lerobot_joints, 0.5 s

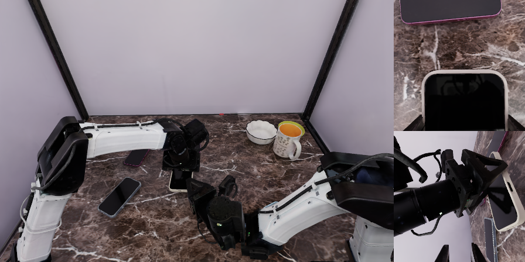R joints 84 108 45 53 51 94, 200 15 150, 87 48 -12, -7 -12 -99, 24. L joints -53 125 101 -50 -18 -46, 336 48 69, 39 -2 -92, -7 -100 0, 75. Camera -174 -5 666, 77 0 -64, -1 -100 -1
{"right_j1.pos": 84.3, "right_j2.pos": 108.3, "right_j3.pos": 44.8, "right_j4.pos": 53.0, "right_j5.pos": 51.4, "right_j6.pos": 93.9, "right_grip.pos": 25, "left_j1.pos": -52.8, "left_j2.pos": 125.1, "left_j3.pos": 101.2, "left_j4.pos": -50.4, "left_j5.pos": -17.8, "left_j6.pos": -45.9, "left_grip.pos": 80}

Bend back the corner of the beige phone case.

{"right_j1.pos": 81.6, "right_j2.pos": 113.2, "right_j3.pos": 49.8, "right_j4.pos": 54.4, "right_j5.pos": 48.6, "right_j6.pos": 92.1, "right_grip.pos": 24, "left_j1.pos": -50.1, "left_j2.pos": 120.0, "left_j3.pos": 97.5, "left_j4.pos": -44.7, "left_j5.pos": -9.2, "left_j6.pos": -29.7, "left_grip.pos": 59}
